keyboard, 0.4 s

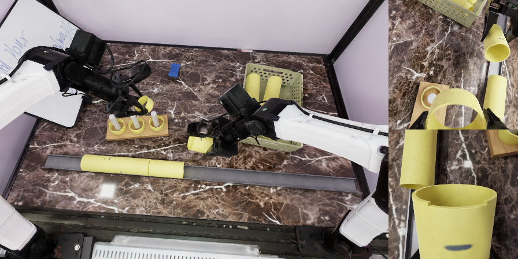R 58 632 268, -54 84 0, 5 3 100, 52. L -137 536 352, 71 70 3, 27 -23 -94, 51. Camera 724, 2 89 46, 100 -2 0

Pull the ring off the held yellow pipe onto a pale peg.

R> d3 f13 s36 k1 l12 x41 L> a43 f23 w8 q1 j13 x40
